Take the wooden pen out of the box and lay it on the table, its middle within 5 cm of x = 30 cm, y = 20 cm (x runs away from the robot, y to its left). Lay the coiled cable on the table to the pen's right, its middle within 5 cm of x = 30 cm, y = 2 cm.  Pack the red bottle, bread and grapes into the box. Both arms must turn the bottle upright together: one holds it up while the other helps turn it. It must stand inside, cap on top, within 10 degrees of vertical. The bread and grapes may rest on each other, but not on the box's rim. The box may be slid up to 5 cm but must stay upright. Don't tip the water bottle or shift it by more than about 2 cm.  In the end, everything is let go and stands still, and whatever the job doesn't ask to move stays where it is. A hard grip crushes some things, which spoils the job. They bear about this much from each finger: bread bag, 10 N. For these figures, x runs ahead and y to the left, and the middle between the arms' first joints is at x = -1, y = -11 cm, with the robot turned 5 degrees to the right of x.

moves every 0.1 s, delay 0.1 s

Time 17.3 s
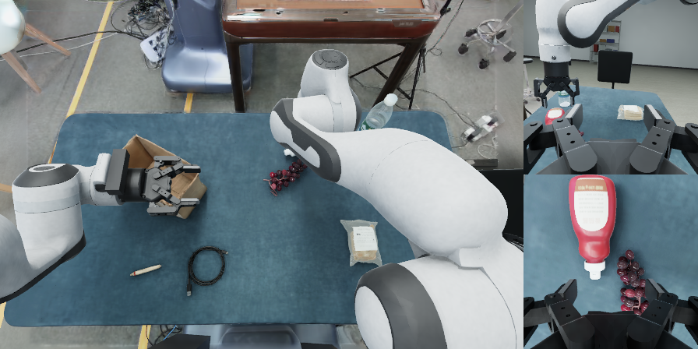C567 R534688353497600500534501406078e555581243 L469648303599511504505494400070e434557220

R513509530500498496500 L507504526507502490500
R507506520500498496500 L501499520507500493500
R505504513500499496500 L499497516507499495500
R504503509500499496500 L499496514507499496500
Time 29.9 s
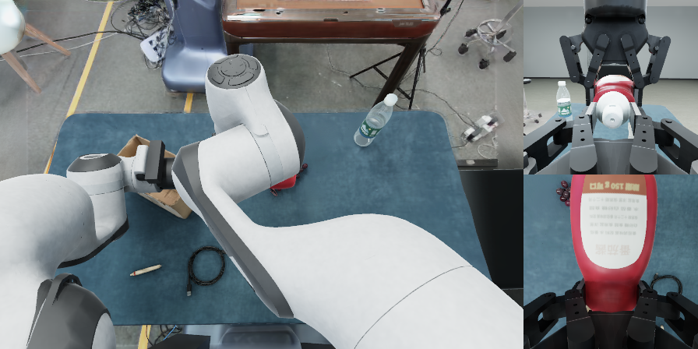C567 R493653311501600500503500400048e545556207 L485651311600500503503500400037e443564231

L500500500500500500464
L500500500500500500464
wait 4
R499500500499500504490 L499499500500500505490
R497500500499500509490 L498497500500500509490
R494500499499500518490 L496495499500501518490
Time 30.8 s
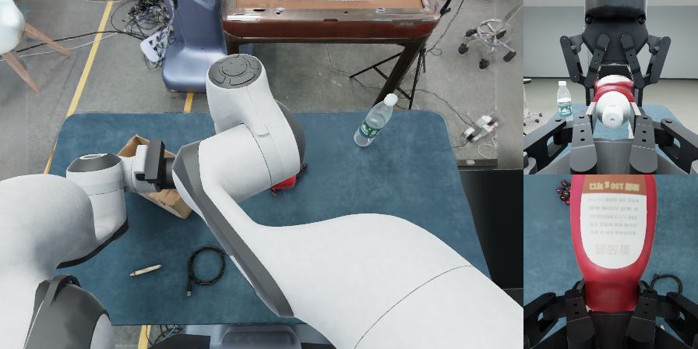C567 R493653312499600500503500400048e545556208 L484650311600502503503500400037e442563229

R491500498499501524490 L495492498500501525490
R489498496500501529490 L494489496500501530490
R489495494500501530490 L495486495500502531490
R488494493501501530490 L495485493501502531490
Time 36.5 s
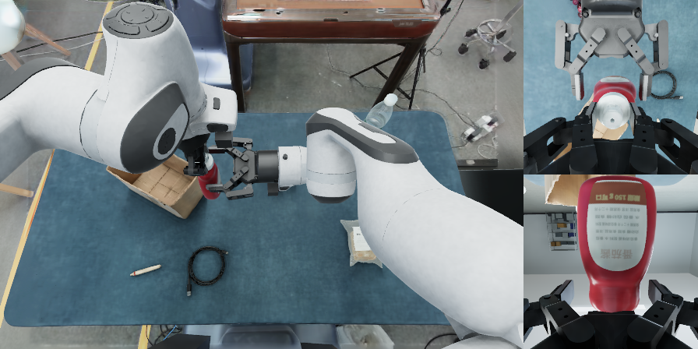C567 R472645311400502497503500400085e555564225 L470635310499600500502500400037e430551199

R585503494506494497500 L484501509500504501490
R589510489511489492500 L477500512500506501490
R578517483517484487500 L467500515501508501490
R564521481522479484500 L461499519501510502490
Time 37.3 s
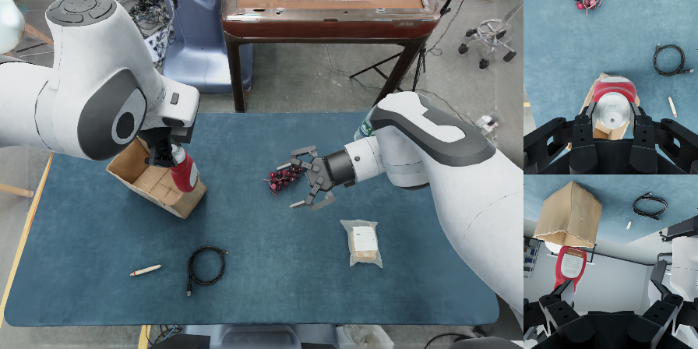C567 R516656302410536474534521409085e564563222 L453635315499600500487500401036e429552200

R552530481526474481500 L457497525501512503490
R553530481526474480500 L457497525501512503490
R552530480526474480500 L457497526501512503490
R551531478526474480500 L456497526500512503490
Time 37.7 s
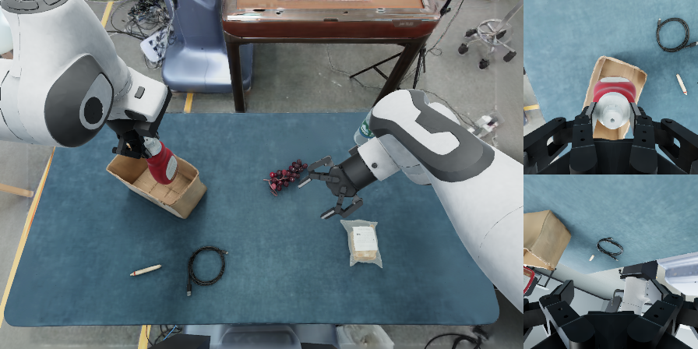C567 R534665296430562465562530428085e564561218 L439635321498600501475501403036e428552202

R550531475526474480500 L457497526500512503490
R550532472525474480500 L457497526500512503490
R551532471525474480500 L461498525500511502490
R551531469525473480500 L464498525500510501490
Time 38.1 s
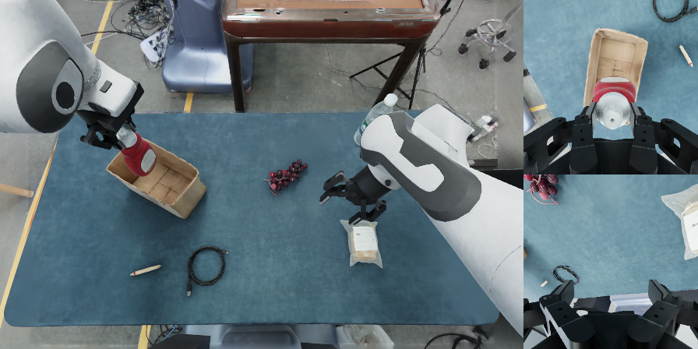C567 R551675291456585470584527454085e561557210 L424634326495600502463500407036e429553206

R551531469524473479500 L470498523500509500490
R550530468524473479500 L474498522500508500490
R543527471521476482500 L480498520500506500490
R538524472518478484500 L484498518500505500490
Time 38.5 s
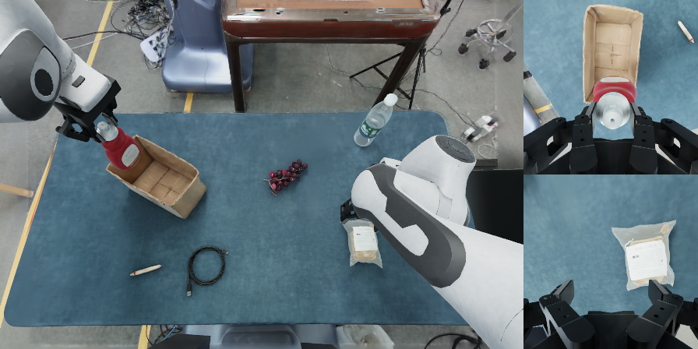C567 R568684285484598486597513482085e560553200 L414634330494600503455500411036e430554210

R528518477514483488500 L489498515500504500490
R521514482510487491500 L492498514500503500490
R513509488506491495500 L496498511
R508505492503494498500 L499497510
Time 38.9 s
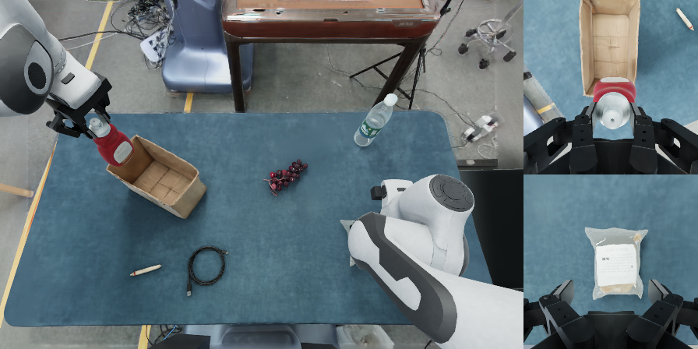C567 R577689280499600499600501498085e559552193 L410634332493600503451499413036e431554212

R505503495501496499500 L500497509
R504503496500497500500 L501497508
R504503496 L501498507
R504504496 L501498507
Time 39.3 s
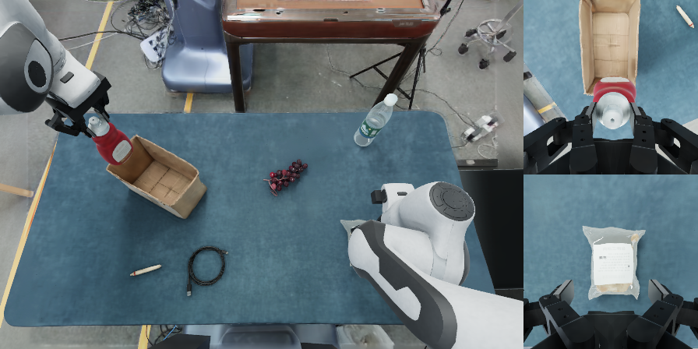C567 R577689279500600501600500501085e559552192 L409634333493600503450499413036e431555213

R503504496 L501498506
R501503498 L500499504
R500502500
R499501501
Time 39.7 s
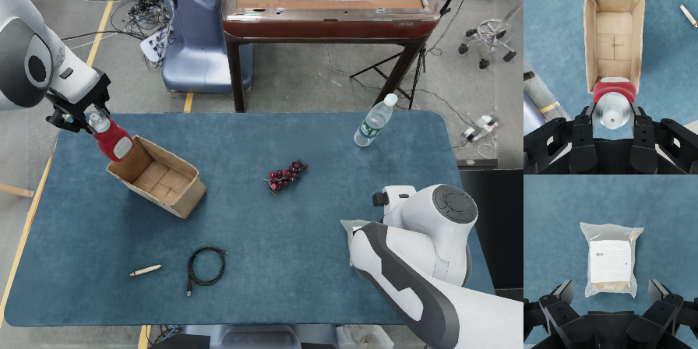C567 R578690278500600501600500502085e559552192 L409634335494600504451500413036e432555214

R498501501 L501499497
R498501501 L501499497
R499501501 L501499497
L500499498
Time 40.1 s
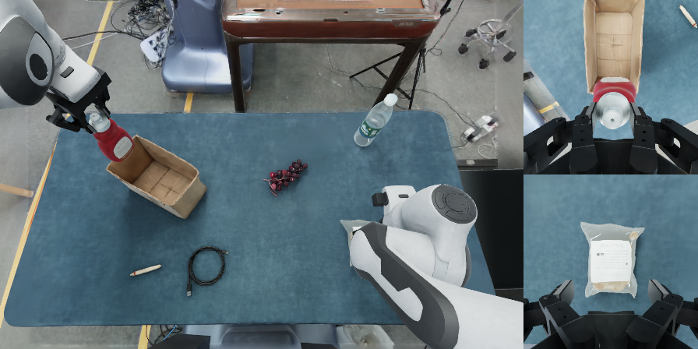C567 R578690278500600501600500503085e559552192 L409634335494600503451500413036e432555215

hold
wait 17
R500507500 L501513499
R500513500 L501526499
R501524499500501500500 L501543500
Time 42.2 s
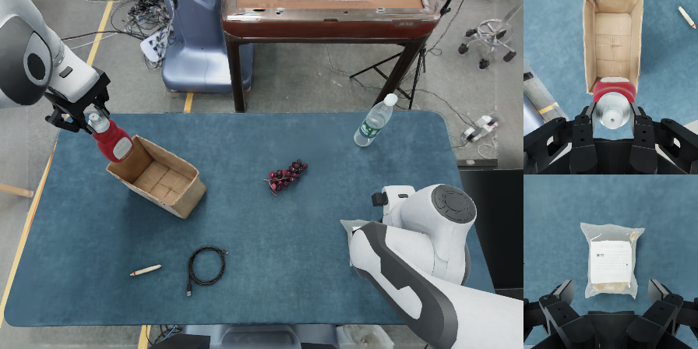C567 R578691278500600501600500503085e559552193 L409634334494600502451499413036e432555215

R502533499 L501557503
R502539498500502500500 L500565506
R503542496 L499569507
R503541496499503500500 L498569508
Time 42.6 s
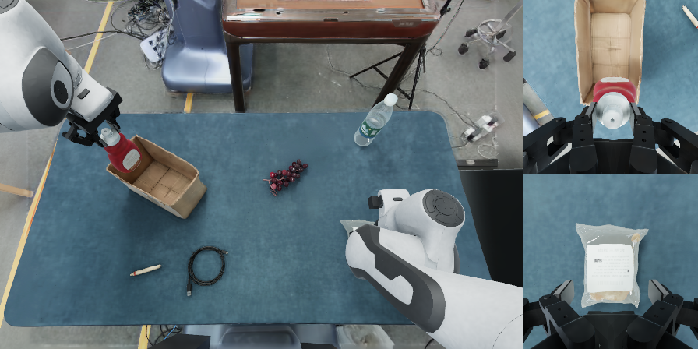C567 R579699279500600501600500502085e561554201 L410648333495600501451499413036e433556217

R503538496 L498568508
R503532498 L497563508
R503527500 L497558507
R504521501501502499500 L497549507
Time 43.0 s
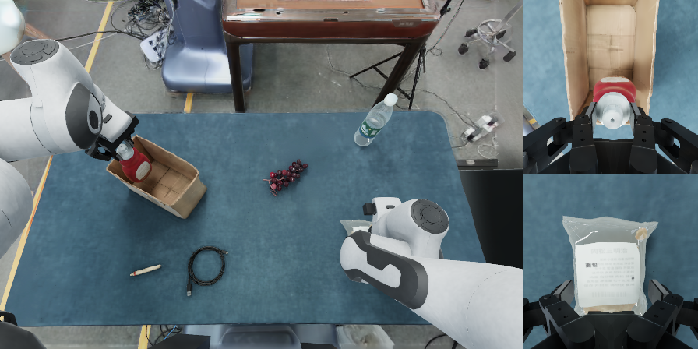C567 R579710277499600500600501500085e563557211 L410667333495600501451498413036e436559224

R504518502 L497541507
R504513502 L497531507503500501490
R504510501 L497523507503500501490
R504505502 L497515507503500501490
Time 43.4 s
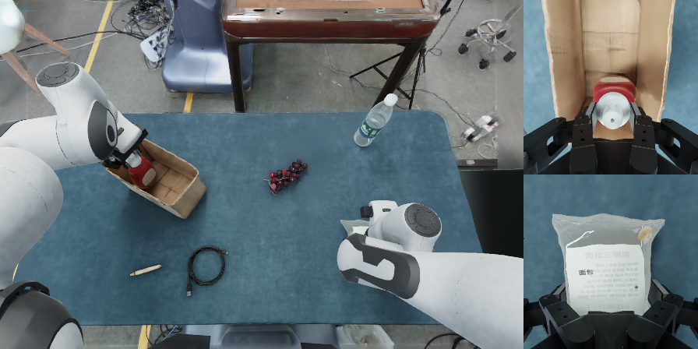C567 R579716277499600500600501499085e565560216 L410679333495600500451498413036e437562229

R504502501 L497509507503500501490
R504500501 L497506506503500501490
R504500501 L498505506503500500490
R503499501 L498505506
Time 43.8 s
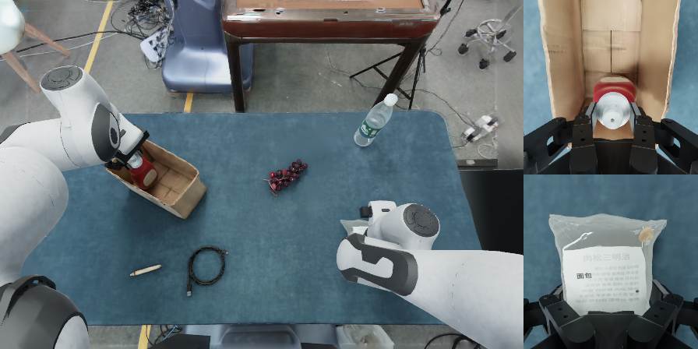C567 R579717277499600500600501499085e565561217 L410680333495600501451498413036e438563230

R503500500 L498505504
R503500500500500499482 L498505502501500501532
R503500500500500499482 L499503501500500501532
R501500500500500500485 L500502501500500500532
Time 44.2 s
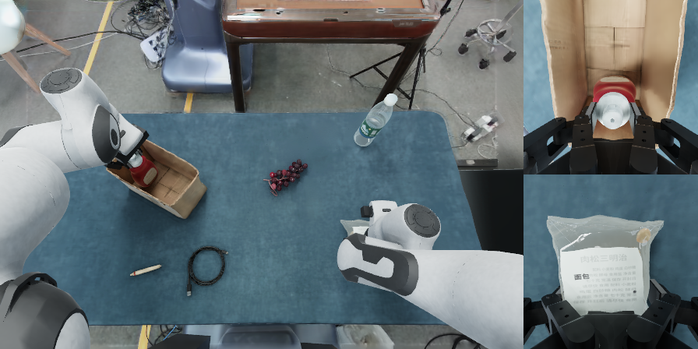C567 R580717277500600501600500498077e565561217 L410681335495600503451500413040e438563231

R500500500500499500494 L500501500500500500524
L500501499500500500515
L500502499499500500506
L500502498
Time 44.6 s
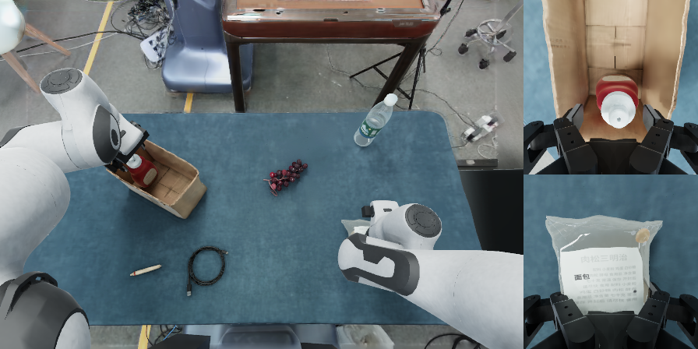C567 R580717278500600501600500498067e565561217 L409681335495600504451501413068e438563231

L500502498
L500502498
L500502498
hold
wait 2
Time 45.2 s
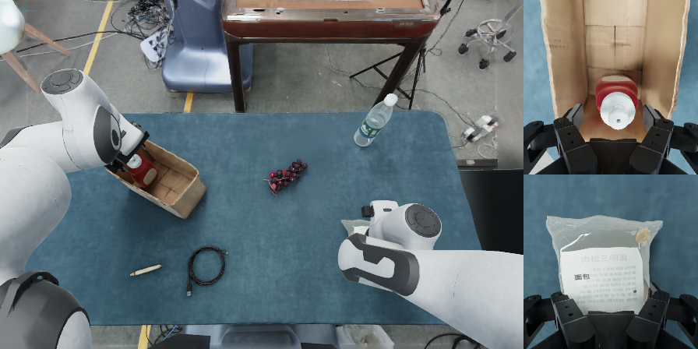C567 R580717278500600501600500498067e565561217 L409682335494600503451500413068e438563231

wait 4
R499488499 L501488499
R499475499 L501477500
R497449500 L500453500
R496424501 L498431501
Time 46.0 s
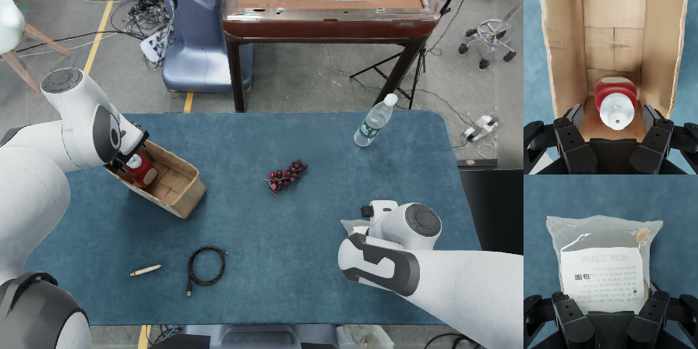C567 R580715277500600500600500499067e565560215 L410680335495600502451500413068e437563230

R482409505501503499500 L483421505
R469403508502505499500 L468419508
R447417511503507499500 L446440514501498502500
R430434514503508499500 L430462519500499503500
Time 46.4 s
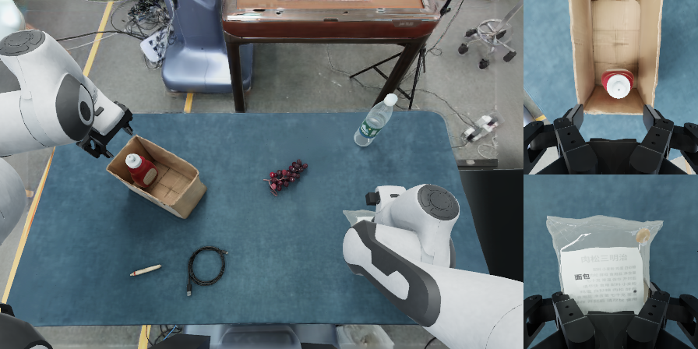C567 R575694281500600500600500498067e559553199 L406660337497600504450502413068e434560225

R419452516502510499500 L422482523499500503500
R414465518502511500500 L421494528498500503500
R414470520501512501500 L431500531498500503500
R416472522501512501500 L441501531498500503500
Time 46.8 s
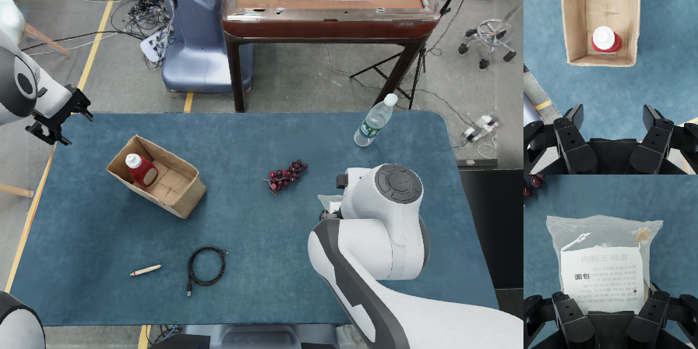C567 R552680286502600504600498492067e553551188 L384652341497600505451502413068e429562229

R417472524501512501500 L458500527
R417473526501512501500 L471498523
R417476527500512501500 L484497518
R418479528500512500500 L493496513
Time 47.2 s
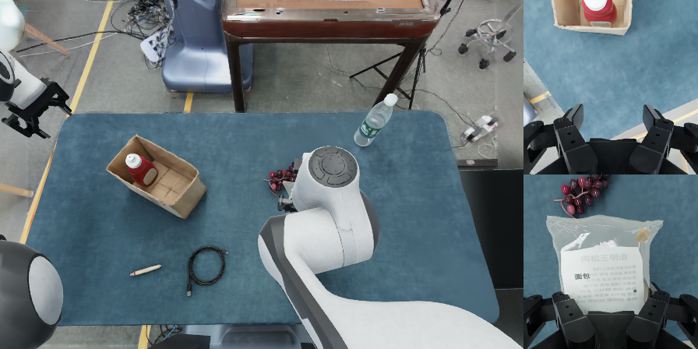C567 R526673293502600507599499483067e550552190 L370653346495600504451501413068e426568237

R418482530500512500500 L498495510
R417484531500512500500 L499495507
R416486532500512499500 L499495506
R415488532500512499500 L498496505
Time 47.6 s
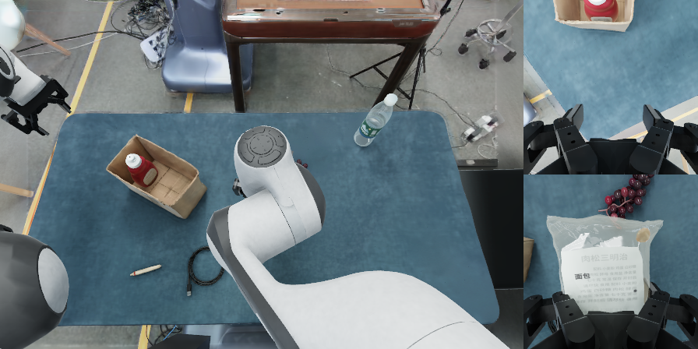C567 R500668300502600509597500475067e547554199 L370653348495600503450500413068e426570239

R414490533500512499500 L498497504
R413492533500512499500 L498498503
R413494534500512499500 L499499502
R412495535500512499500
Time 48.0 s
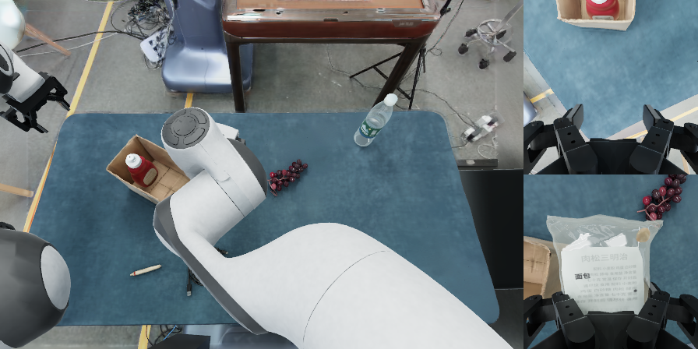C567 R475666307503599510594500467067e541560213 L370652349494600503450500413068e426570240

R412496535501512499500
R412496536501512499500
R421496534501511498500
R429496533501510498500
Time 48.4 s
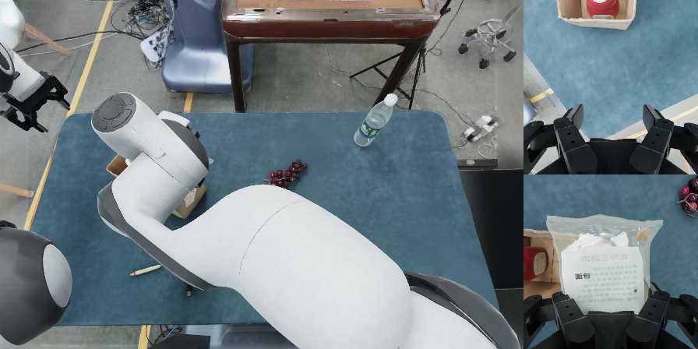C567 R449666314504599510591501459067e530571227 L369652349494600503450500413068e426570241

R447495528501509498500
R460493524502507499500
R477491518502506499500
R488488513502505499500
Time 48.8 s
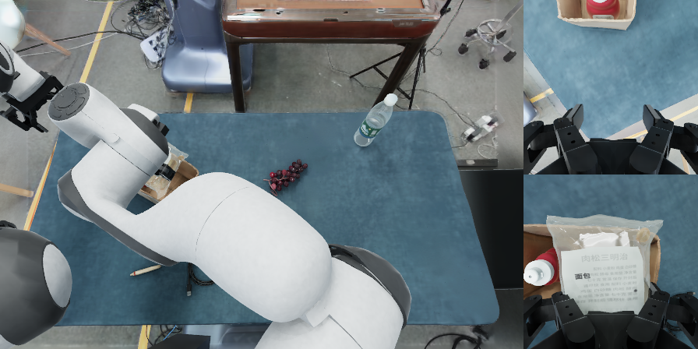C567 R434668320505599510589500454067e519584235 L369652349494600503450500413068e426570241

R495486508502504498500
R498484505502503498500
R498484503502503498500
R497487501
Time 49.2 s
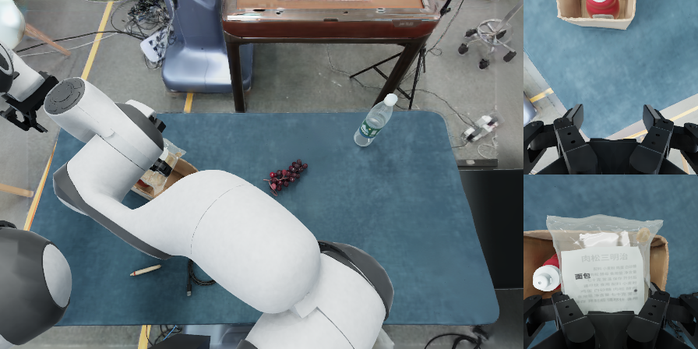C567 R432668322505599510588500452067e517588236 L369652349494600503450500413068e426570241

R498492500
R499498500
hold
R502502500
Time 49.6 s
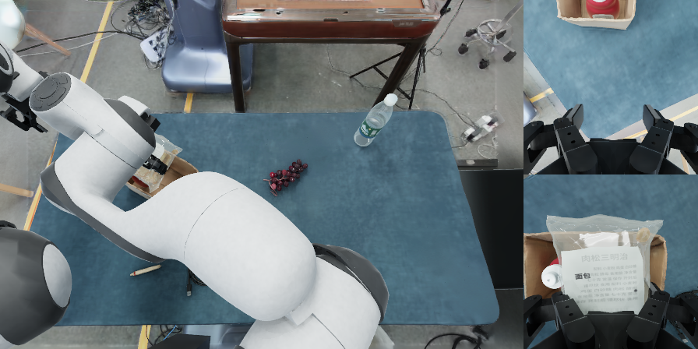C567 R431664322507599511587500451067e516588235 L369652349494600503450500413068e426570241

R502502500
hold
hold
hold
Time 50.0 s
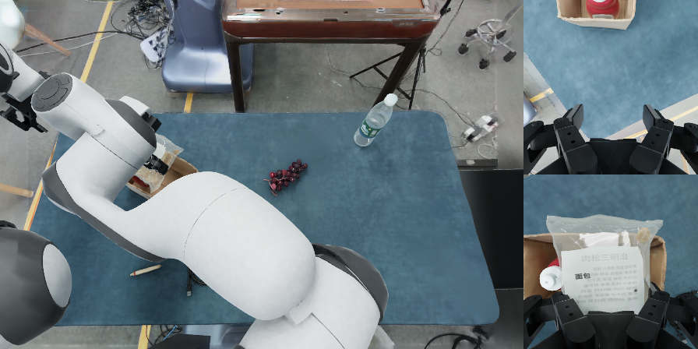C567 R431665322507599511587499450067e516589235 L369652349494600503450500413068e426570241

hold
R500513499
R500525499
R501544499
R501557500
R501565501500499501500
R501567501
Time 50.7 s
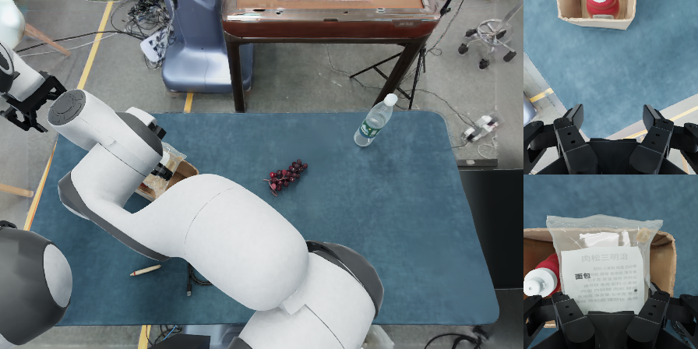C567 R432677322508599510587498451067e515591237 L369652349494600503450500413068e426570241

R501565501
R500563501
R501558502502499501500
R501554503
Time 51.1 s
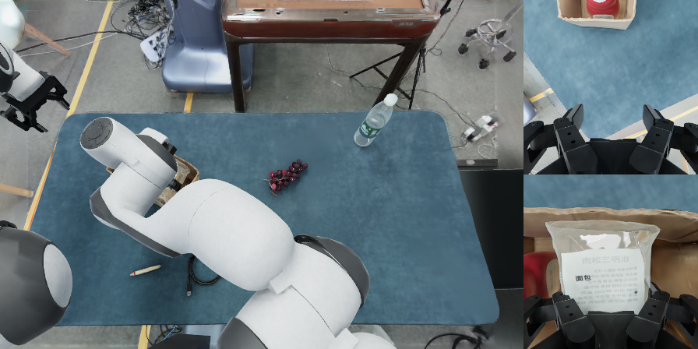C567 R432697321507599509588498452067e514598240 L369652349494600503450500413068e426570241

R501546503
R501539504
R501528504
R500519505
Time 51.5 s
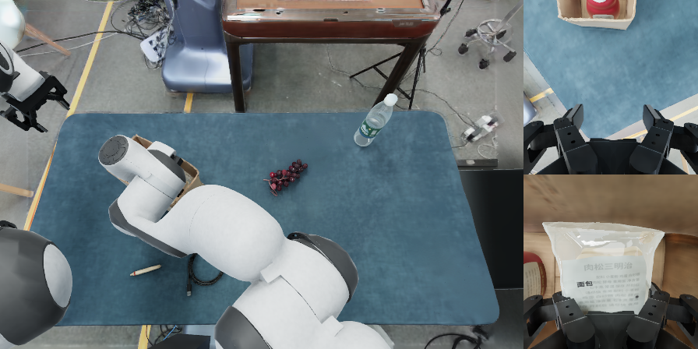C567 R432711321507599509588498452067e512604242 L369652349494600503450500413068e426570241

R500510506
R500507505
R500507504
R500507504
